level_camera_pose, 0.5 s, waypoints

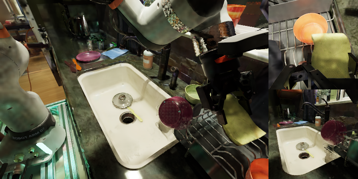R 247 248 202, 29 76 -58, -95 14 -29, 66. Camera 452, 0 62 78, 100 0 0
R562562301529576442405514471066

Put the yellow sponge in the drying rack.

R571586303526570433405504468026
